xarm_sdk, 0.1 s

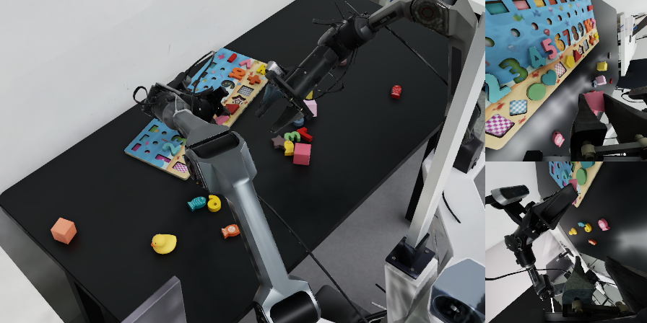R 321 -51 147, 11 89 -44, -58 -30 -76, 44. L 443 -27 100, -5 -72 -70, -35 -64 68, 32. Camera -267 723 1117, 43 -50 -75, -77 -64 -1
right.set_servo_cartesian([321.3, -50.9, 147.1, -120.1, 29.0, -22.8])
right.set_gripper_position(371)
left.set_servo_cartesian([443.5, -27.0, 100.1, 135.5, -12.7, -16.2])
left.set_gripper_position(267)

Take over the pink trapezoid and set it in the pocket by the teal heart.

right.set_servo_cartesian([321.2, -50.9, 147.0, -120.1, 29.0, -22.8])
right.set_gripper_position(374)
left.set_servo_cartesian([463.6, -35.2, 93.8, 148.4, -28.2, -37.3])
left.set_gripper_position(0)
